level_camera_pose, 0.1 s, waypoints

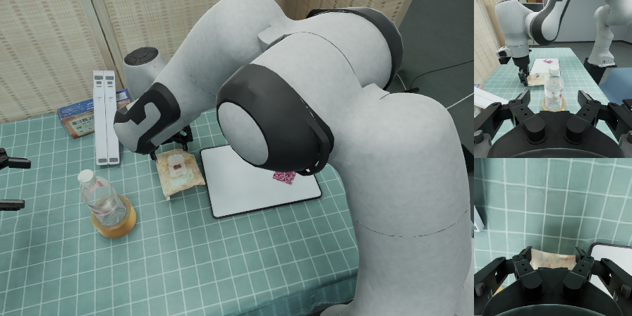R -178 760 534, 2 100 -1, 94 -1 34, 73. L -411 575 327, 89 41 20, 22 -1 -98, 85. Camera 803, 1 83 56, 100 -1 0
R456690383502600499594499534073 L397644332589541520522499402085

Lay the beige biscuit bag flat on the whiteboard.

R468687384500600500593500537034 L397644332589542519522499402085
